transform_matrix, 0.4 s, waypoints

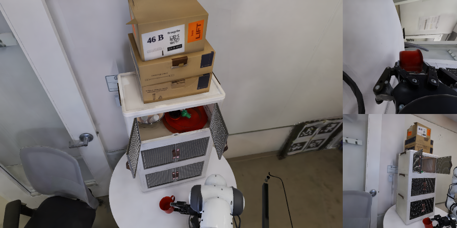R 493 -72 95, 54 80 -25, 16 19 97, 72. Camera 29 126 1492, 63 -26 -73, -39 -92 0
matrix: -0.825 0.160 0.542 0.493 0.565 0.193 0.802 -0.072 0.023 0.968 -0.250 0.095; gripper: 0.072

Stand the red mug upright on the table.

matrix: -0.825 0.161 0.542 0.491 0.564 0.193 0.803 -0.071 0.025 0.968 -0.250 0.092; gripper: 0.062
